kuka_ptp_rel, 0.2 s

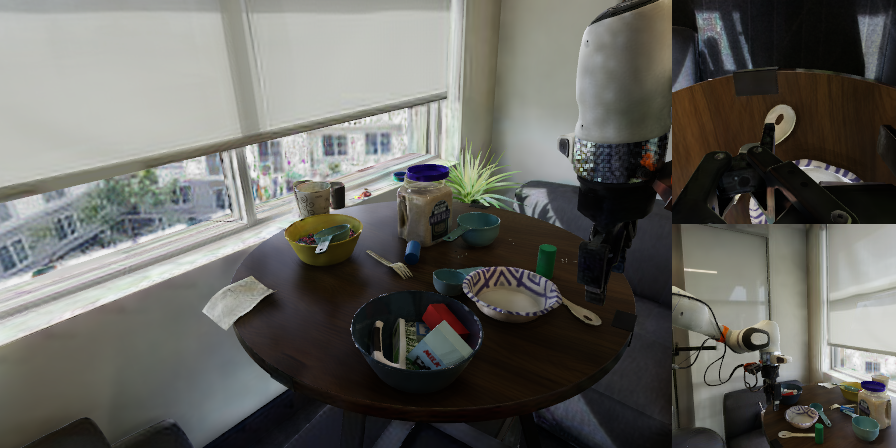R joints -1 -23 12 -139 -6 112 14, 399 46 97, -5 -16 -99, 2 99 -16, 76. Camera 298 622 412, 69 -62 -38, -69 -72 -8

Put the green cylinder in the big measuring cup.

PTP_REL {A1 -3.03, A2 5.53, A3 -3.95, A4 5.02, A5 0.72, A6 2.19, A7 -2.27}
GRIP(67.7)
